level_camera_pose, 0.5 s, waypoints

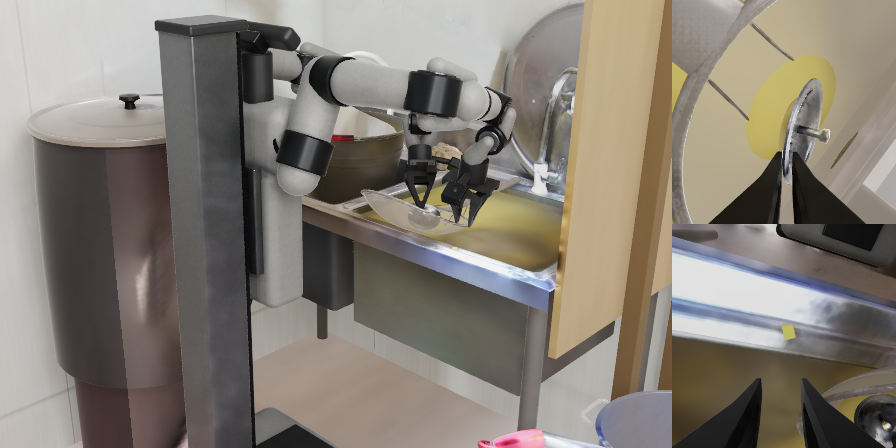R 262 599 1600, -9 99 11, -87 -13 48, 25. L 196 644 1825, -1 83 -56, 0 -56 -83, 6. Camera 954, 0 36 93, 100 0 0
R566650650491599511413487548025 L549661706499583444500444417006

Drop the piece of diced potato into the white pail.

R564652649492599509412488546024 L549661705499581442500442419000
